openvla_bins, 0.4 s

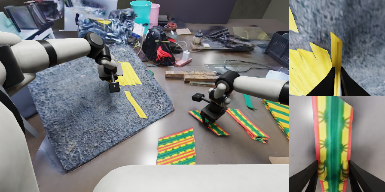R 304 119 677, 1 70 71, 79 -44 42, 44. L -165 -78 696, -21 41 89, -94 16 -30, 8. Base. Camera 594, 0 -70 -71

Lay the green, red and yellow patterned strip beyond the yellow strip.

95 123 132 127 78 78 109 140 158 106 116 99 64 4 128 128 128
